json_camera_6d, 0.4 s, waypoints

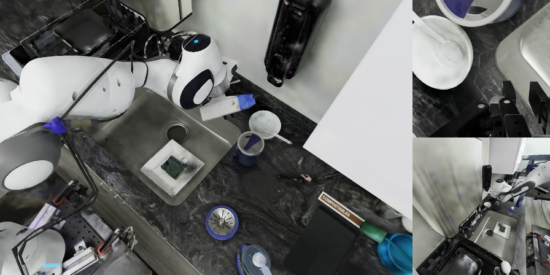R 75 -78 971, 29 44 85, -95 26 19, 21. Camera 1102, 0 -47 -88
{"arm": {"position": [0.075, -0.078, 0.971], "rotation": [0.144, 0.860, -0.489, -0.946, 0.265, 0.187], "gripper": 0.021}}

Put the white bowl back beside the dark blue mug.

{"arm": {"position": [0.018, -0.098, 0.922], "rotation": [0.242, 0.850, -0.469, -0.961, 0.276, 0.004], "gripper": 0.066}}
